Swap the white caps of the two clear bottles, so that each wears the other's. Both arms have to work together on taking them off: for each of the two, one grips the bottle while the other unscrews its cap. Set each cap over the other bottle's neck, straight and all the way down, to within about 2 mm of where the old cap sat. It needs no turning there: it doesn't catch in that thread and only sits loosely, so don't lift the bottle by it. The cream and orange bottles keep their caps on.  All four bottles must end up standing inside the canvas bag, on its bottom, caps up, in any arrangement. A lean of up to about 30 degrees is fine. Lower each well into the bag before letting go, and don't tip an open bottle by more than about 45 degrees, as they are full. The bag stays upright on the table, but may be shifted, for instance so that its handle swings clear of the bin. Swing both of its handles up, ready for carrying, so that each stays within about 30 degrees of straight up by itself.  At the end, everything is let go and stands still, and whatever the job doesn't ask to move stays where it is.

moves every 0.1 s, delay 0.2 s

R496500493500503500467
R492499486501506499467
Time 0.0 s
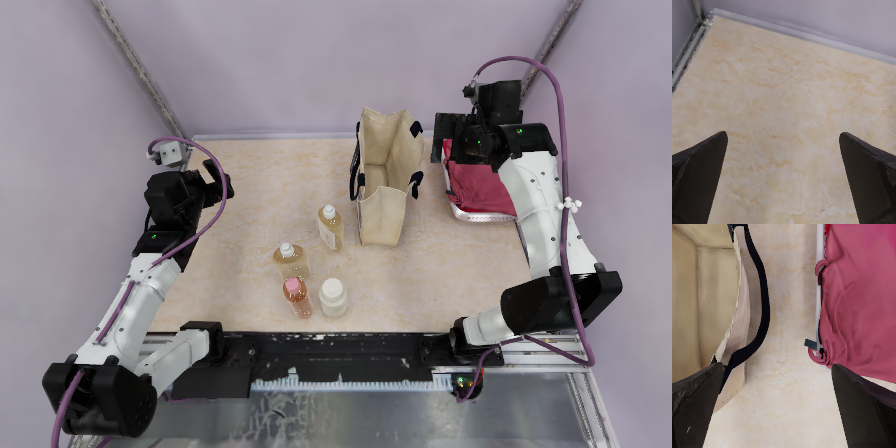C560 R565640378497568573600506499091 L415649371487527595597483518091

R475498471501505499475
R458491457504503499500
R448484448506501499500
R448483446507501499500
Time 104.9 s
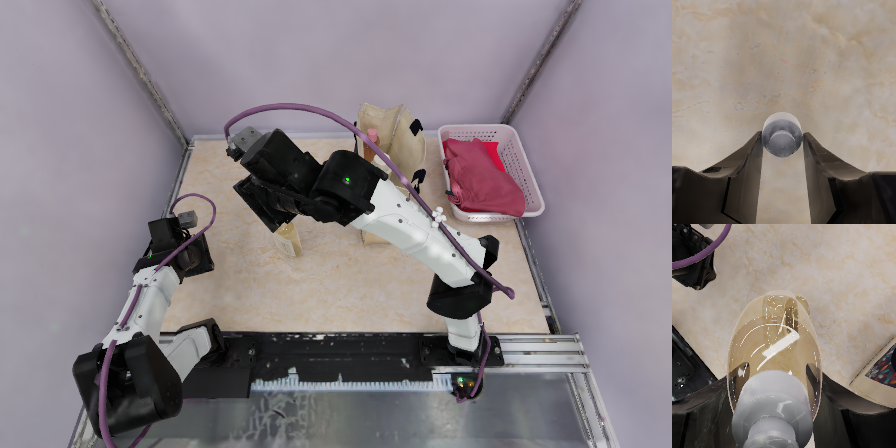C560 R467623335446562557570496571049 L401698335487584552597499525030

R558466528506528509490 L499491502
R568479539504530505490 L499491504
R575492548502532500490 L499491504
R578503552501533496490 L499492504
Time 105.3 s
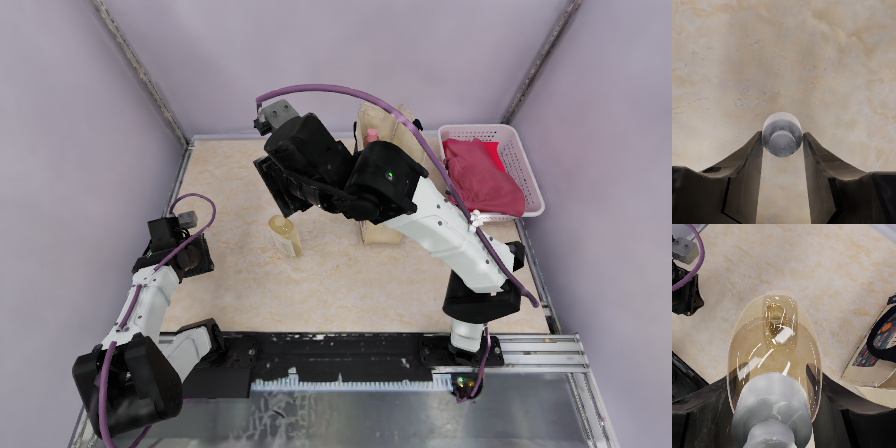C560 R477612337449554567580501560049 L402699334487585551597499525030

R575507549500532495490 L499495502
R571508546499531496490
R571505544499530497490
R566501541501528498490
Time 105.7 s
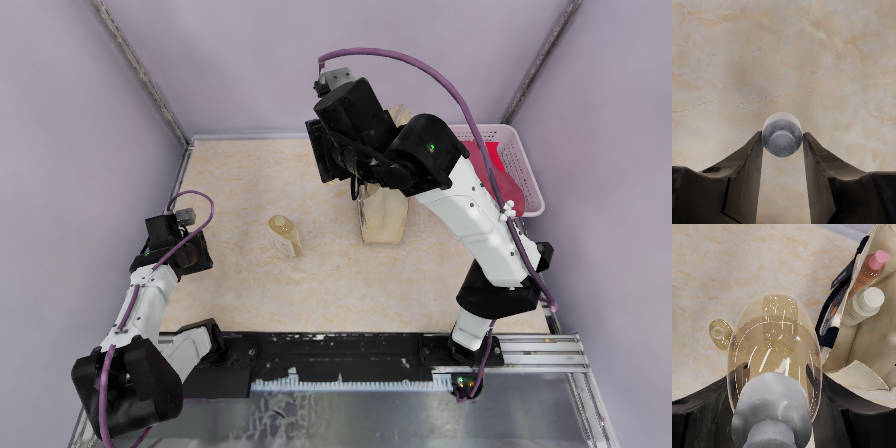C560 R498611353470554578593500536049 L401696336487584553597499525030

R561498539502526498490
R545495530503521499490
R532495524504517500490
R516501516502512499490
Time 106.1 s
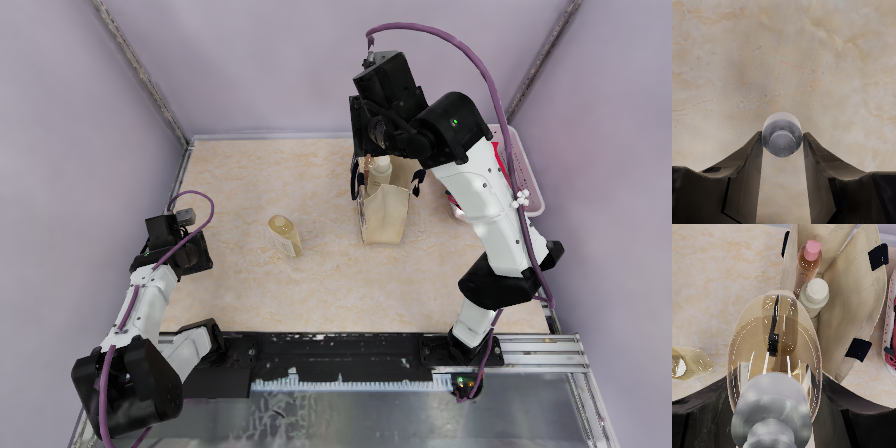C560 R517611365489556582599500513049 L401696335487584552597499525030

R507507511501509498490
R505507509501508497490
R505506508501507497490
R505506508501507497490
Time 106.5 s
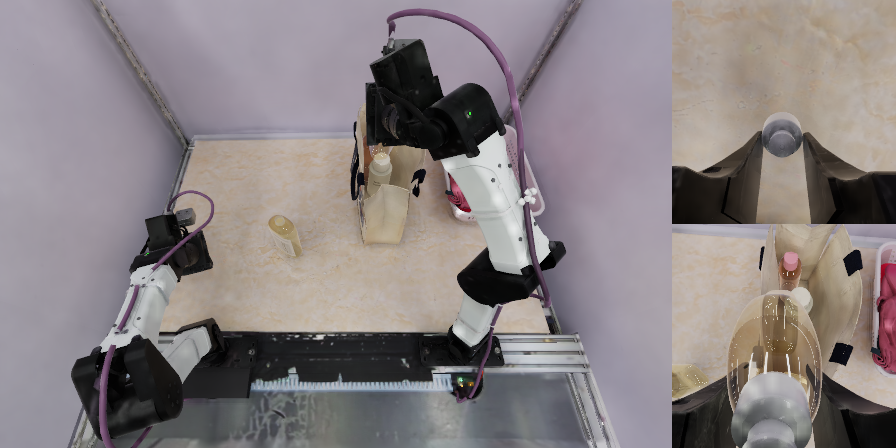C560 R521609368493555584600501507049 L401696335487584552597499525030

R505506508501507497490
R505506508501507497490
R504505507501506498490
R503504505500504498490
R501502503
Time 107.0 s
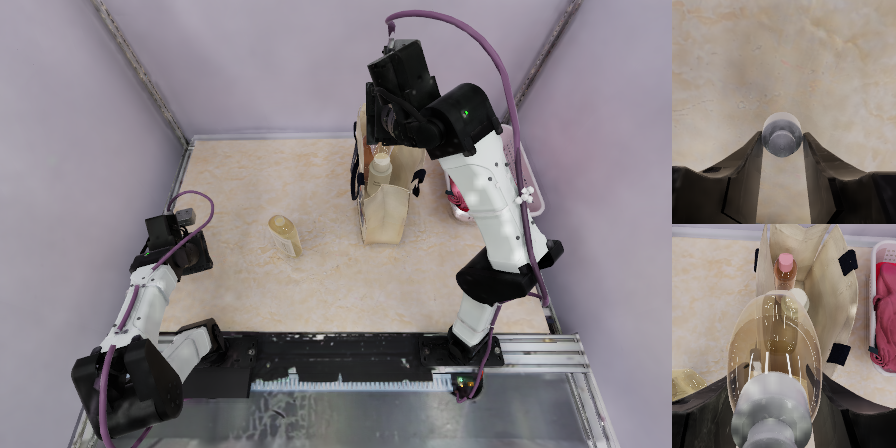C560 R522610369497554584600500503049 L401696335487584552597499525030

hold
R500498499
R501495498
R502494497
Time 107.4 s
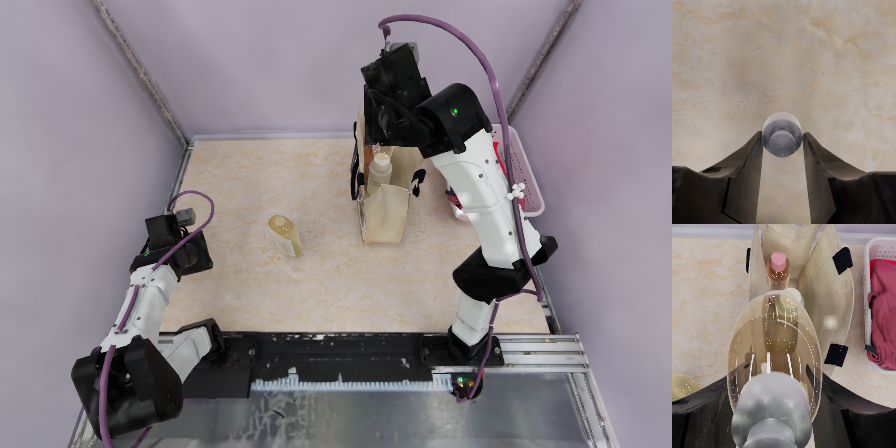C560 R522612371501555583600498500049 L401696335487584552597499525030

R501494497
R501495497
R501496497
R501498498
R501499498
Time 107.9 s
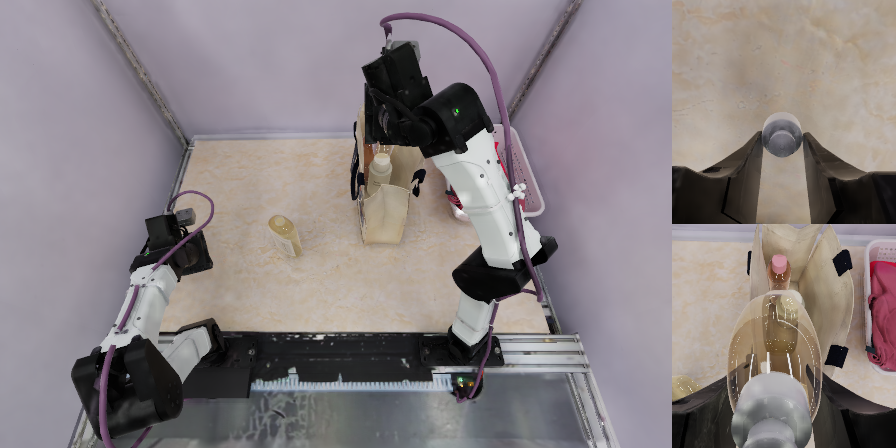C560 R522611371501554584600499500049 L401696335487584552597499525030

R501500498
R500502498
R500502499
R500502499
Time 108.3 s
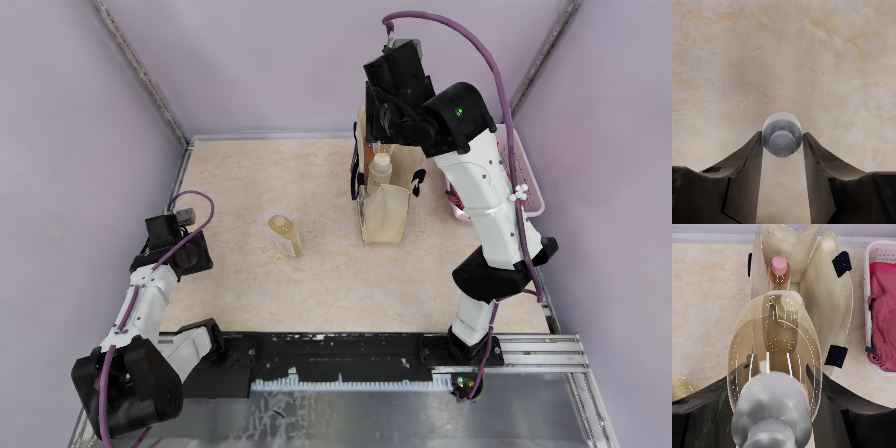C560 R523610370500554584600499500049 L401696335487584552597499525030

R503505506 L508491503500499497490
R506509513497499500490 L516483506500498495490
R506525518491499501490 L532465511500495490490
R504538521486498502490 L547455512498492485490
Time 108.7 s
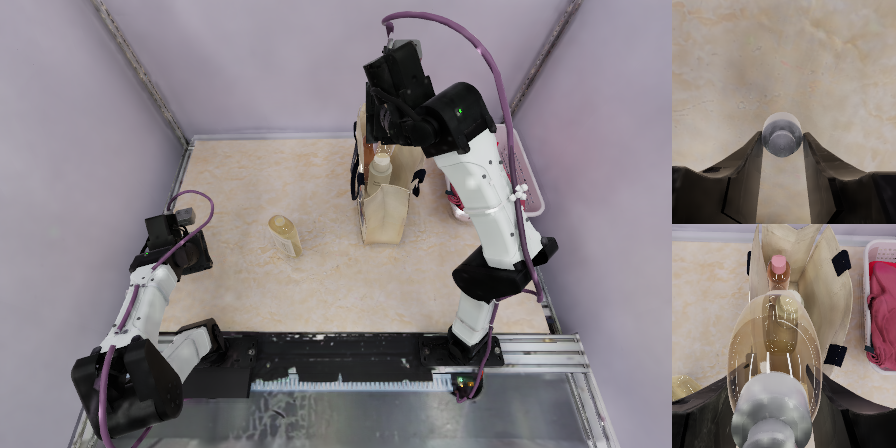C560 R523611370501554584600499500049 L402695336487584553597499525030

R499554522480497502490 L555449510496489481490
R492566521476495502490 L557449507494486479490
R489573517474494503490 L559457504492484479490
R489573513474495503490 L562463503490484479490
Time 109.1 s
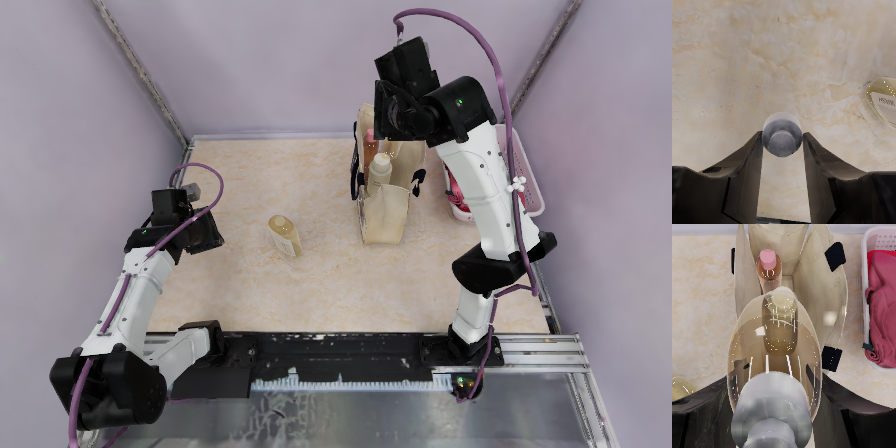C560 R527617376502561579600500497049 L416678345497581558596486525030

R491568508479496504490 L566473506490484479490
R491562506483496506490 L568478509491483480490
R491551504488497506490 L565484511492483481490
R492530503493497508490 L561486513493484483490
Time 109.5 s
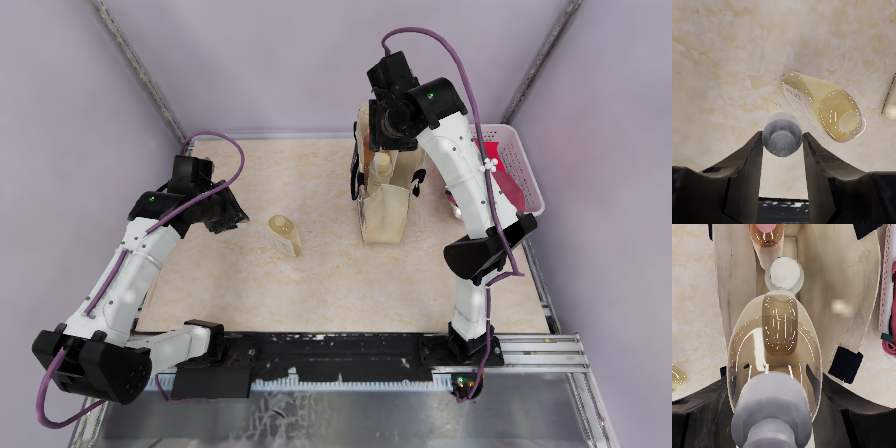C560 R526637380502577564600498499049 L437663350510582556589467533030

R492506503500498509490 L537496509495486488490
R492496503502499508490 L516505504496489494490
R495495499501499507490 L500509499497491498490
R497494496500499506490 L497508498498494500490
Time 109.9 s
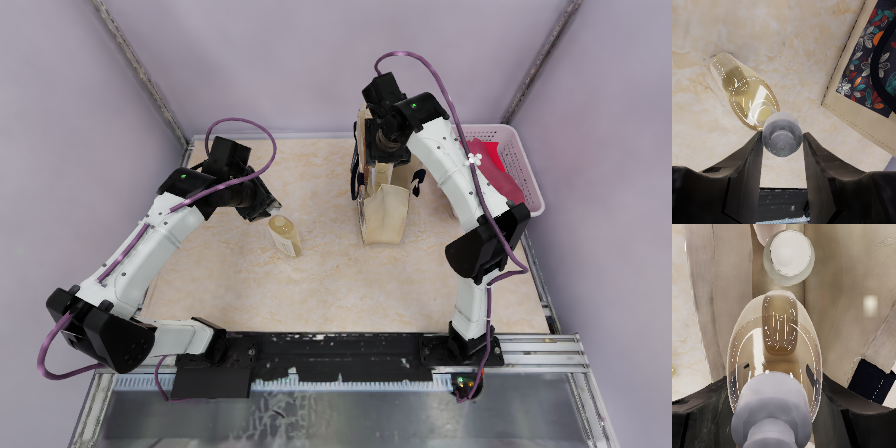C560 R525650382501582557600499500049 L456658355518583553579455542030

R498495495499499505490 L496508498498496501490
R498495494499499505490 L496509497498497501490
R499496494499499505490 L496509497498498501490
R500496495499499504490 L497508497498498501490
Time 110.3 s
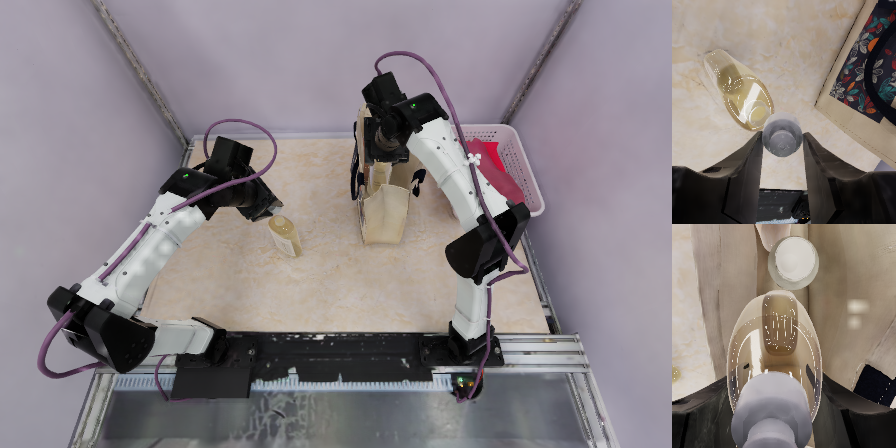C560 R524649382499582557600501501049 L456659355517583554576454546030

R501498497 L498504498
hold
R499503500
R499503500
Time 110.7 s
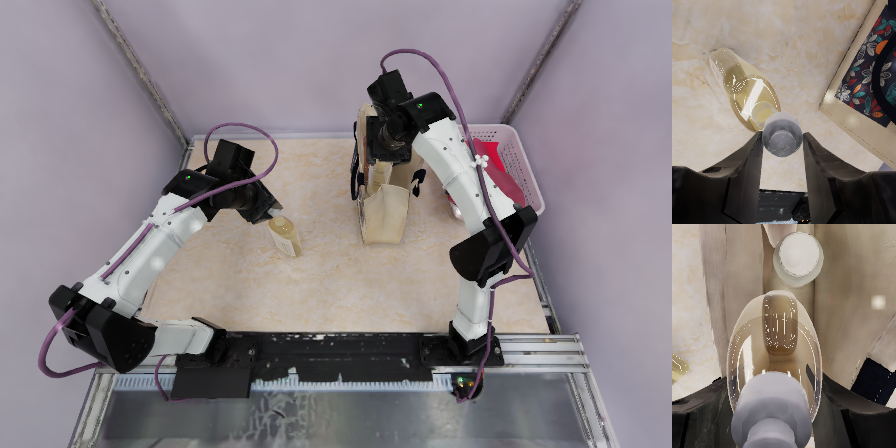C560 R524648381495582557600505501049 L455661354516584552576456548030

R499503501
R500502501
R500502501
R500502501
R500502501
R500502501
R500502501
R500502501
R500502501
R500502501
R499509501
R499515502498500499490
R499523503497500499490
R500525503497500500490
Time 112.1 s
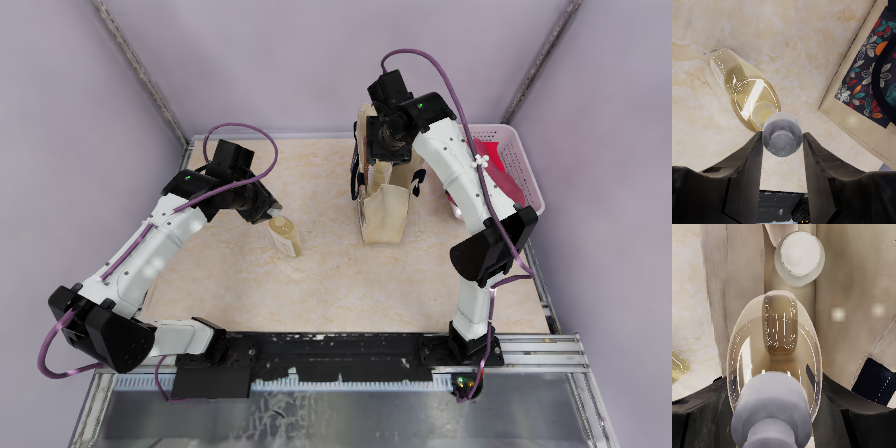C560 R524648381495582557600505501049 L455660354516584553575456548030

R498527505
R498527505498500501490
R498524506
R497520506
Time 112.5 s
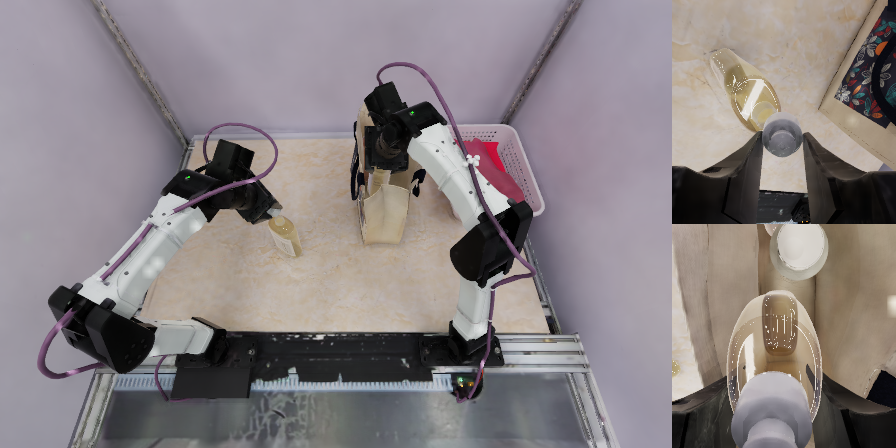C560 R524657381497585553600503501049 L455660354516584553575456548030

R497522506501500503490
R497522505
R497520504502500503490
R497519505503500502490
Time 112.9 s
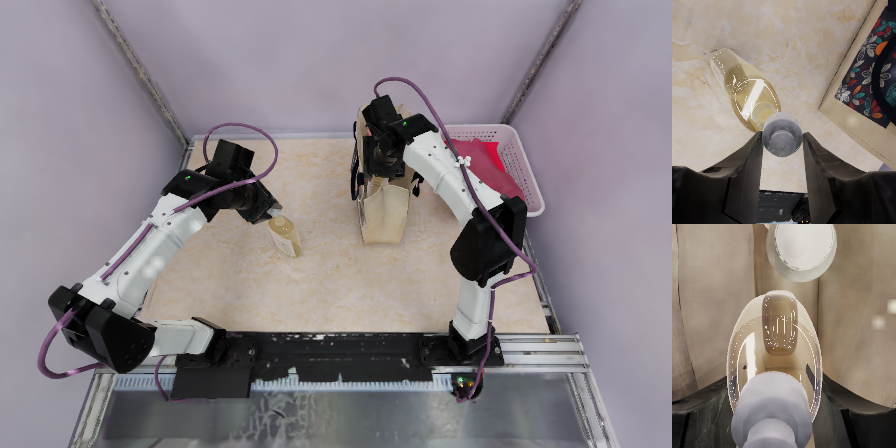C560 R524667382497586551600503501049 L455660354516584553575456548030

R497518506503500502490
R496516506503500502490
R496516509503500503490
R496519510503500502490
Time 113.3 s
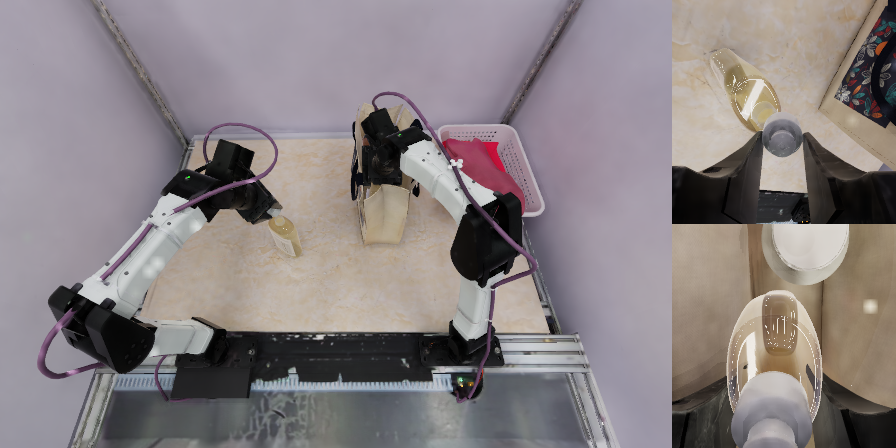C560 R524674383497586550600503501049 L455660354516584553575456548030

R496521509
R496522508
R497522506
R498523505
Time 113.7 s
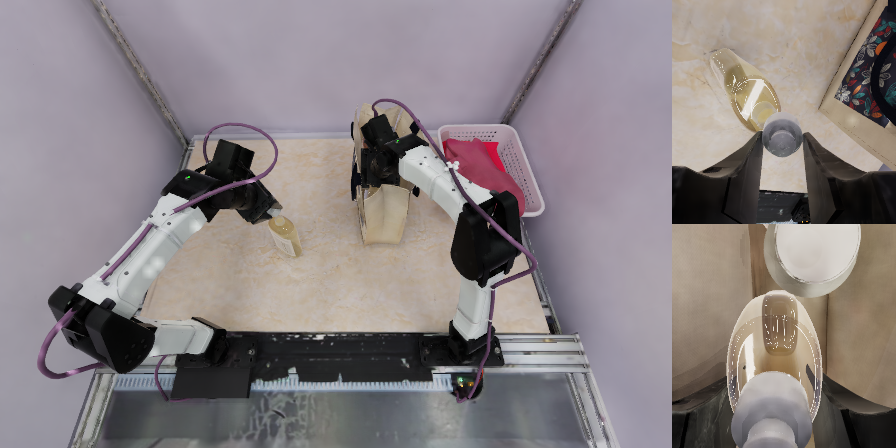C560 R523678385496585553600505501049 L455660354516584553575456548030

R499522504
R499520504
R499515504
R500512504
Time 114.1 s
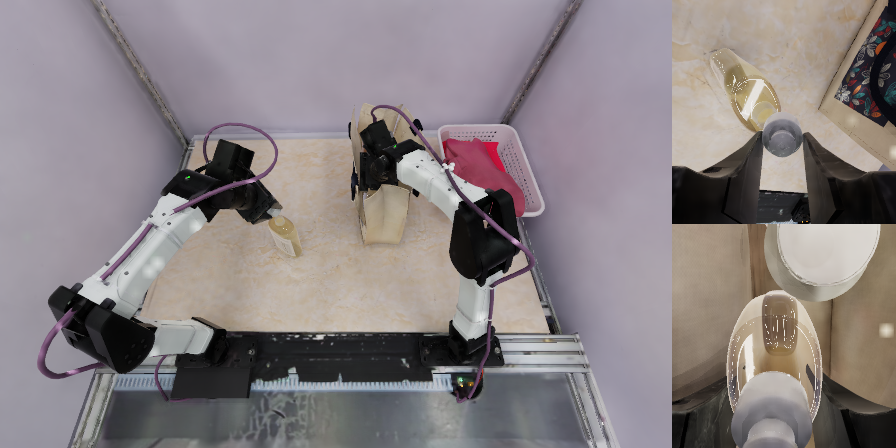C560 R522683385495585553600505501049 L455660354516584553575456548030

R500510504
R500510503
R500509503
R500510503
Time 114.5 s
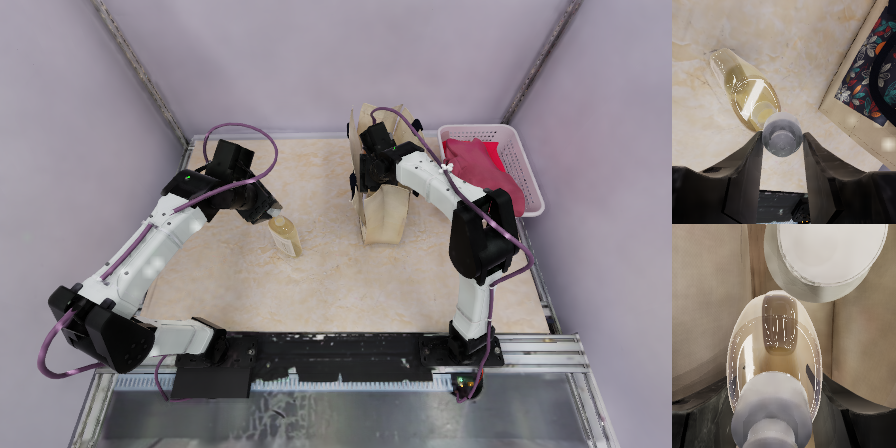C560 R522684386495585553600505501049 L455660354516584553575456548030

R501509502
R501506501
R501503500
R501499501
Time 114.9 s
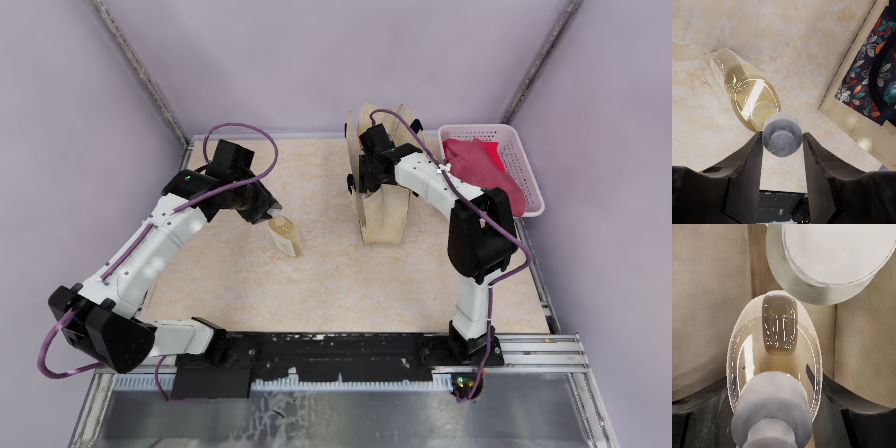C560 R522686386495585553600506501049 L455660354516584553575456548030

hold
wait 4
R501499500500500500514
R500499500500500500514
R500499500500500500514
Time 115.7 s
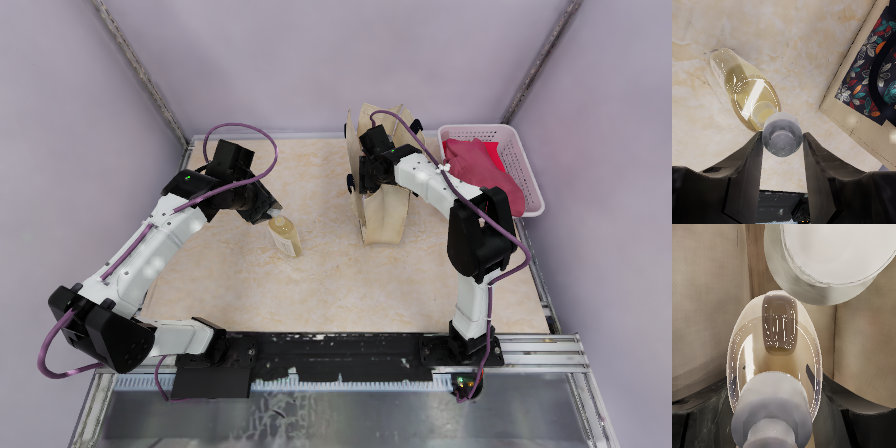C560 R522686386495585553600505501049 L455661354516584553575456548030

R498500497
R499502493
R500502493497499500500
R501502493497499499500
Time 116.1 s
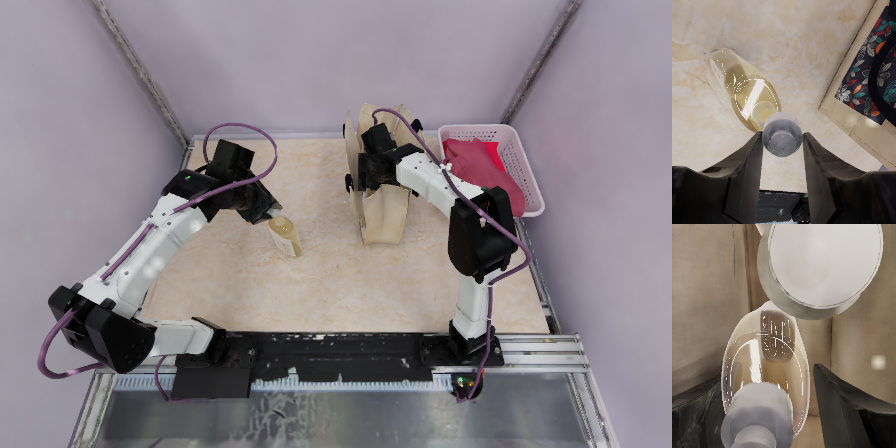C560 R523686388495583555600506500061 L455661354516584553575456548030

R500502493497499499500
R501502493497500500500
R507498482493500494500
R513494472489501488500
R511480468488501487500
R509469468489500487500
R508456473492501489500
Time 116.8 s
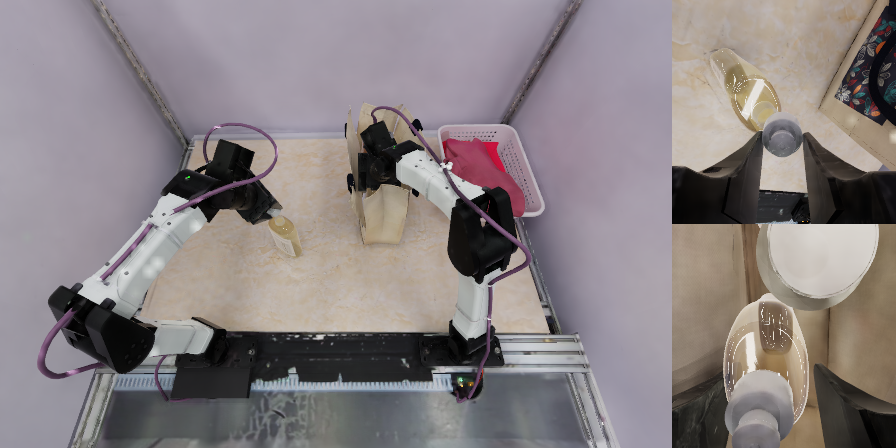C560 R523683386497585552600503500062 L455661354516584553575456548030

R509450476493501491500
R514445471495502492500
R519447465495502492500
R512443475503502497500
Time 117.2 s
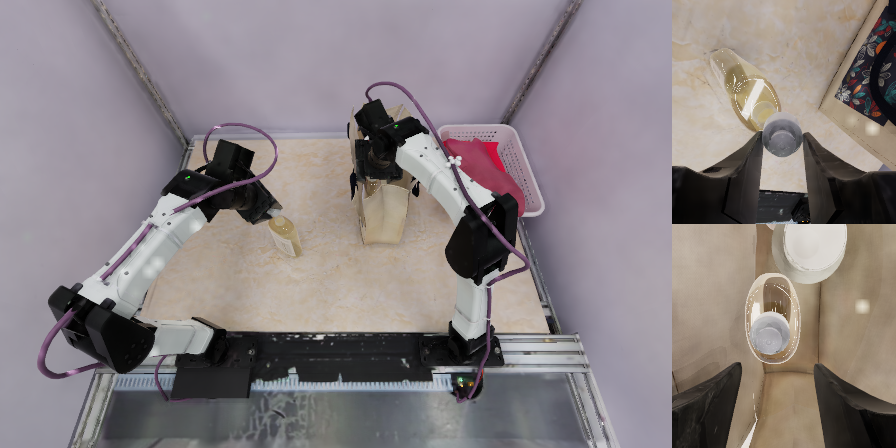C560 R522664382499585552600500502062 L455661354516584553575456548030

R502430489513502503500
R493434480520499507524
R489444465521497508524
R486470439519493506517
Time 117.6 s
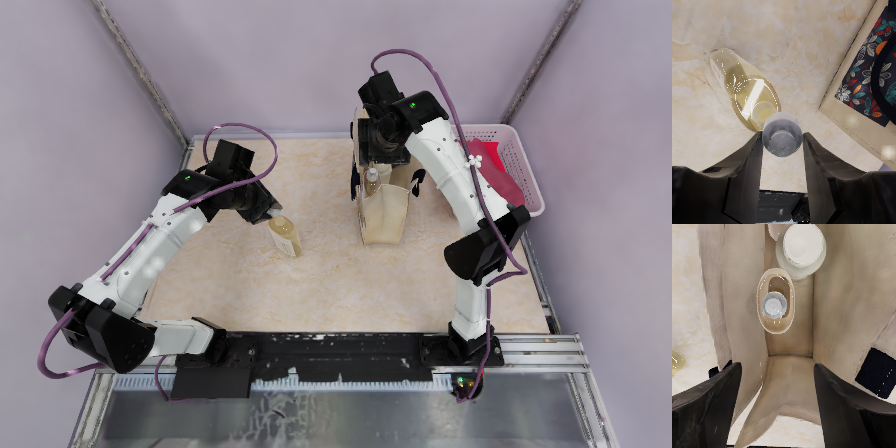C560 R522644379497581559600502502065 L455661354516584553575456548030

R480483431520491506500
R466491436523487510500
R454490445526484514500
R444495464529482518500
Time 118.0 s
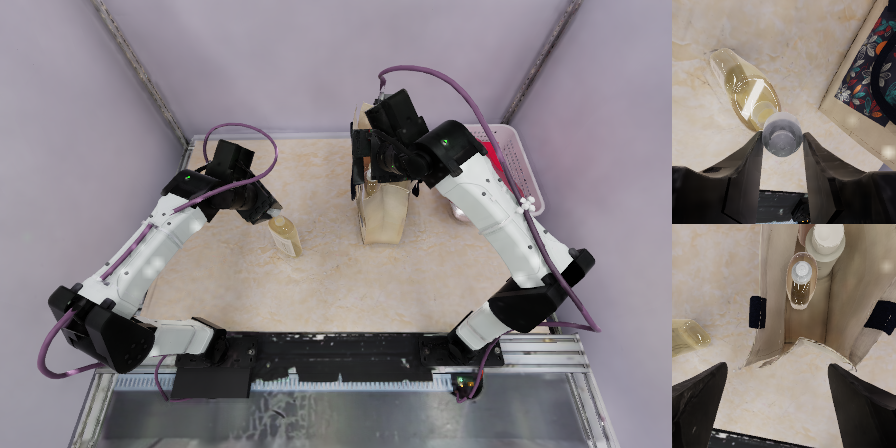C560 R518633356483569571598508516085 L455661354516584553575456548030

R439502476529481521500
R441519494529483520500
R443529505530484518500
R446533511531484519500
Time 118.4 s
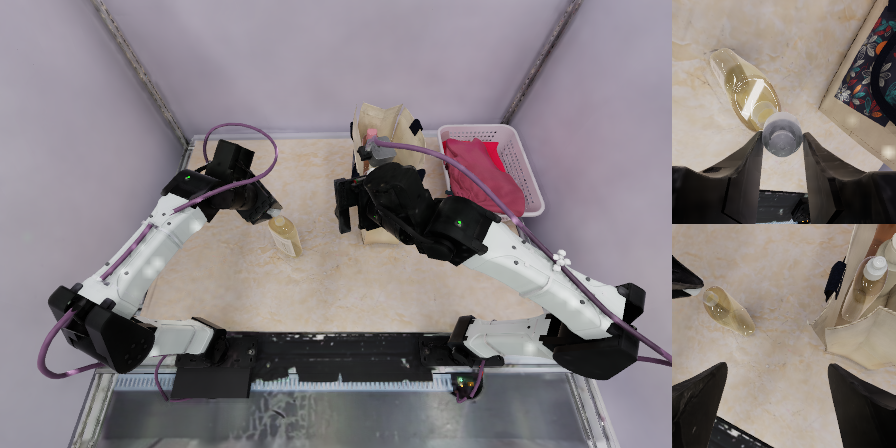C560 R504635339456547576590517541085 L455661354516584553575456548030

R446530509532483520500
R446528505534481522500
R446535502534479522500
R451563499530479514500
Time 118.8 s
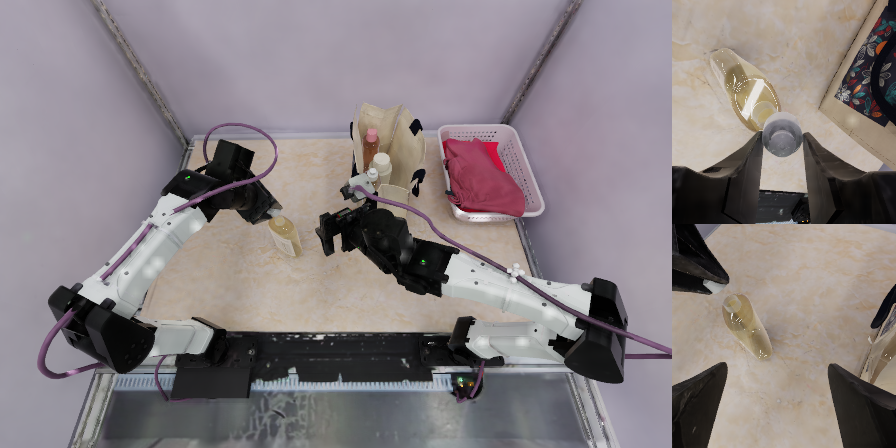C560 R490652341440522577580516558085 L455661354516584553575456548030

R456587496526479508500
R464601496520481502500
R472608496515483497500
R483586496512487497500
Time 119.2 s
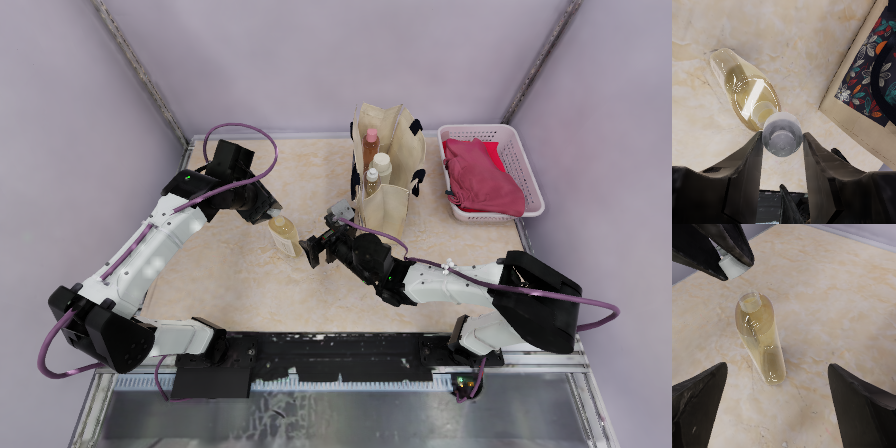C560 R478674342429510569570509571085 L455661354516584553575456548030

R492554496509490500500
R497501499510495506500
R497478502510497510500
R500486500507498506500
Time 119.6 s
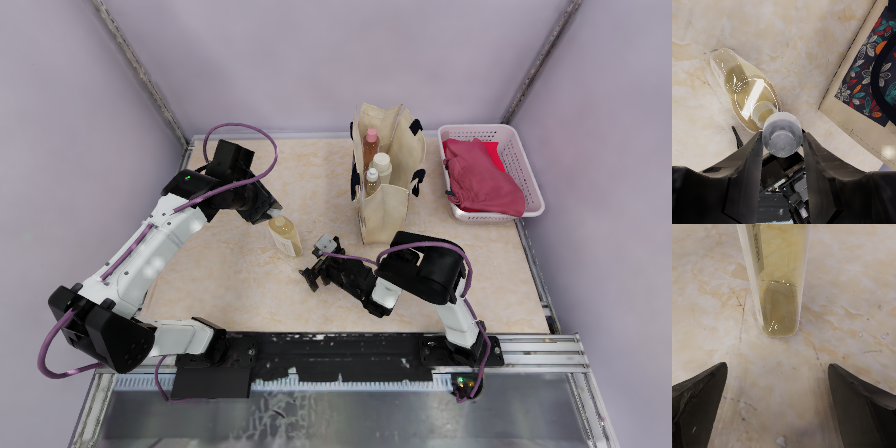C560 R473702340422515561562501578085 L455661354516584553575456548030

R502495499504498503500
R503501499
R504504499
R504506499
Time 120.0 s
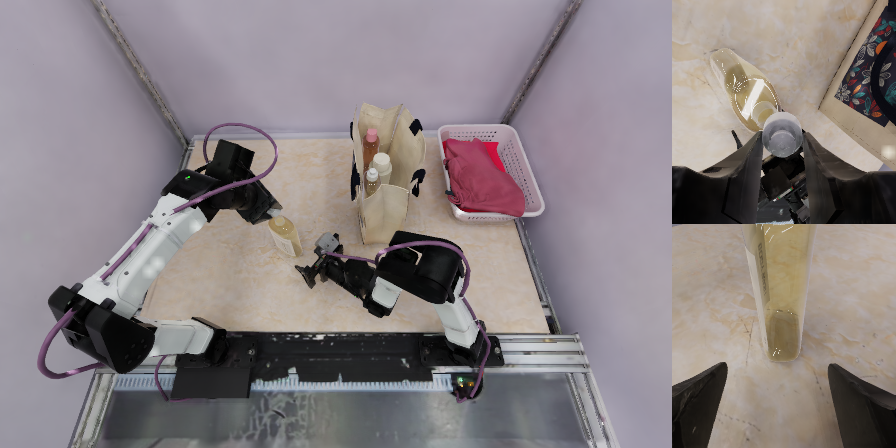C560 R472697341421508561561501579085 L455661354516584553575456548030

R504506498
R504505498
R503503498
R501502499
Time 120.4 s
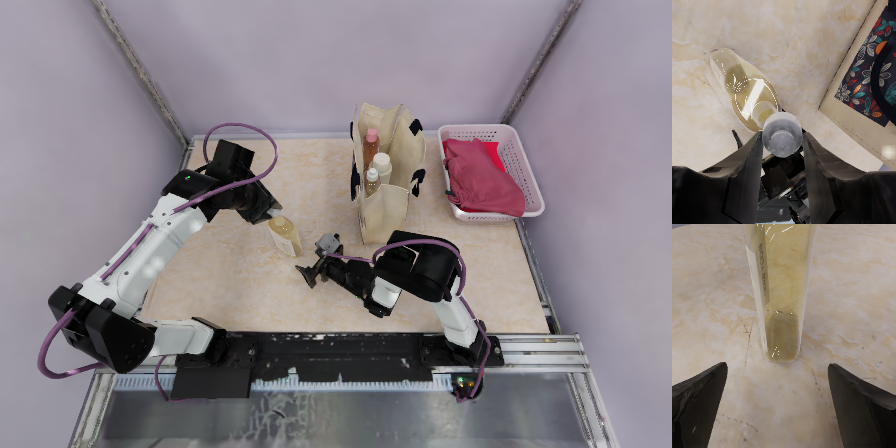C560 R472698341420507560560500580085 L455661354516584553575456548030

R500501500
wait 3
R493504505499500499500
R486507510
R475508519
R467507525500500500500
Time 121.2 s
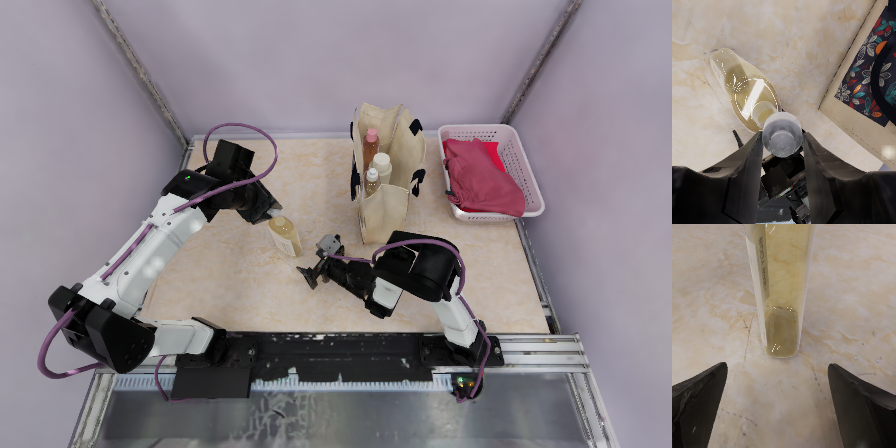C560 R473699341420507560560500580085 L455661354516584553575456548030

R464505528501500501500
R464505527501500501500
R472505521501500500500
R478504516500500500500
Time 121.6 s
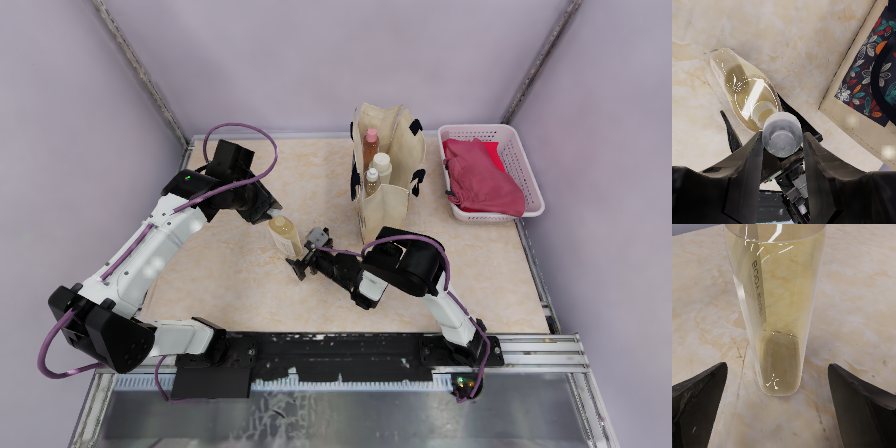C560 R462700349421503561561500579085 L455661354516584553575456548030

R488503509
R493503506
R496503504
R496503503
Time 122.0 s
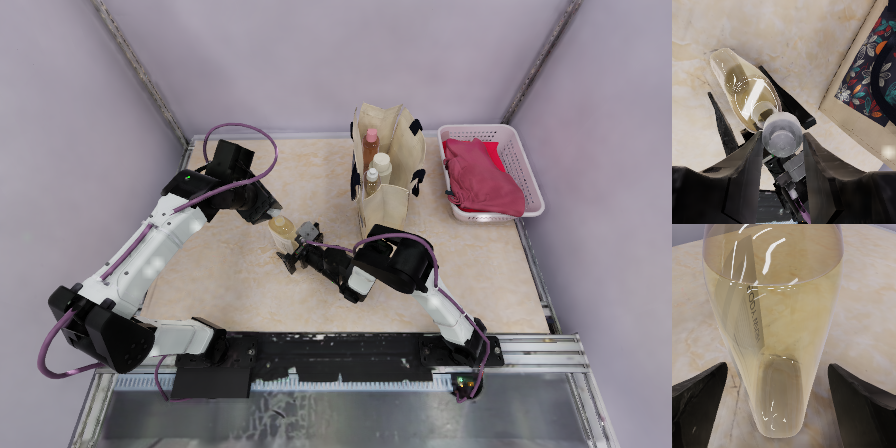C560 R458700352421501561561500579085 L455661354516584553575456548030

R496503503
R496503502
R496502502
R498502501
R499502501
